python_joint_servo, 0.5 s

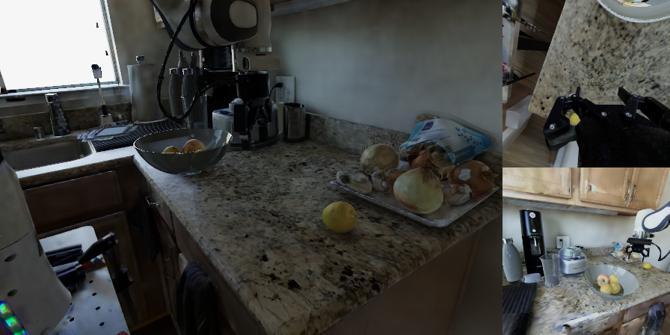R joints -7 3 18 -133 -5 135 75, 497 82 131, -3 -5 -100, 87 48 -6, 88. Camera 112 -483 345, 51 78 -37, 83 -56 -4
arm.servo_j([-0.126, 0.061, 0.307, -2.321, -0.083, 2.352, 1.302])
arm.gripper.move(0.088)

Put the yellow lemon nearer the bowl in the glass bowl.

arm.servo_j([-0.309, 0.159, 0.153, -2.306, -0.033, 2.473, 0.909])
